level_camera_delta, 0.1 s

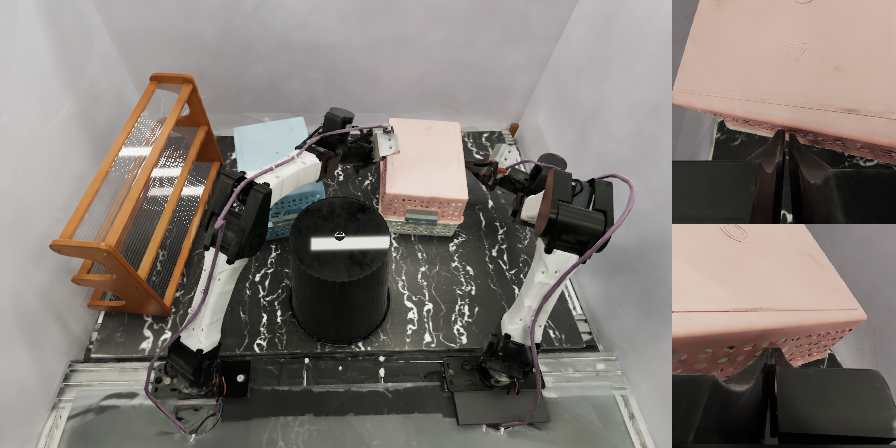R 328 722 687, -82 1 58, 50 -51 70, 0. L 114 719 711, 86 38 35, 14 49 -86, 0. Camera 864, -1 82 57, 100 1 0

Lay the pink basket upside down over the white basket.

R507498498500500500500 L493496500500500500500
